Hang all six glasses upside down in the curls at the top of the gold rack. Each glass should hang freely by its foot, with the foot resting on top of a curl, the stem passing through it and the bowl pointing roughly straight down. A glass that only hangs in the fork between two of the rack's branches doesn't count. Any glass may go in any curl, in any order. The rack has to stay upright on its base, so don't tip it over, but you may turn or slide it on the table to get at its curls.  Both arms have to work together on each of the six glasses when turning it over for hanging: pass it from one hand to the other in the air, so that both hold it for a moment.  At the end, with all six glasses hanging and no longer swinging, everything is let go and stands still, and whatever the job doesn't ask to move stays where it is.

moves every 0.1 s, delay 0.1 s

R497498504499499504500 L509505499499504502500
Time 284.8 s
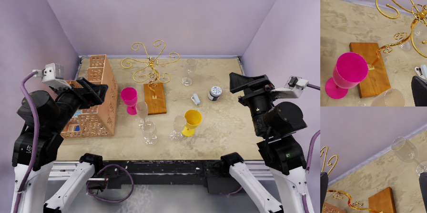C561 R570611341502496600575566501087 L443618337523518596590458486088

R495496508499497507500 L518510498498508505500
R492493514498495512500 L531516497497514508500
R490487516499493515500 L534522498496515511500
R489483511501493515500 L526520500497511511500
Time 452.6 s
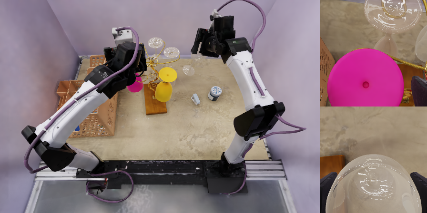C561 R547635402481557580597525505069 L468624374485535592599497517087

R508453461504506511490 L495483479499504485500
R507458464503506510490 L494487481499504483500
R506457463504506511490 L494490483499505481500
R505455461504506512490 L493496486497504481500
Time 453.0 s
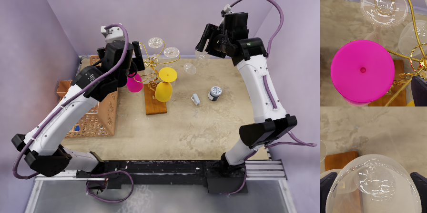C561 R549624393481553582594533501069 L468617368494535593598483513087

R504457462505506512490 L495504489496505483500
R502455460506506513490 L498506490496505482500
R500455459506506514490 L499507490496506482500
R498459462506505514490 L499503491497506482500
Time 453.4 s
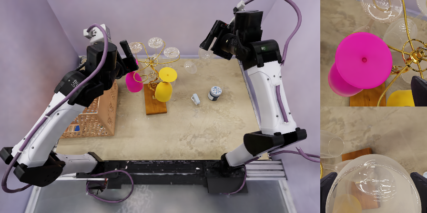C561 R550615384480549585590543496069 L465616364503536593594466510087

R492461461506506517490 L500499490498506479500
R484464460507505519490 L500496490499507476500
R485472468505505516490 L502497492499506480500
R482479470505505518490 L503496491500507478500
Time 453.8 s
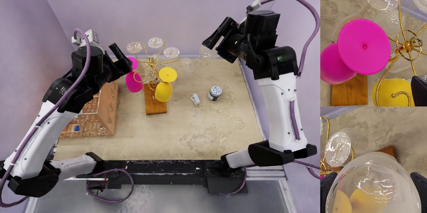C561 R548604372476541588583556496069 L462617360513537592586449508087

R480482474505506519490 L505495491500508476500
R473490474505506522490 L502497489499508473500
R469486474507506525490 L501493488499508471500
R470485476509506527490 L504490486500509470500
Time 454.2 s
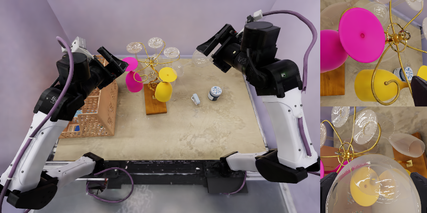C561 R540603362471537588573568495069 L460618356524534591573432506087

R470484478509507529490 L506489485501511470500
R470489480509506530490 L506490485500511470500
R470491482508506530490 L506489485500511469500
R472494483507506531490 L506488485500512469500
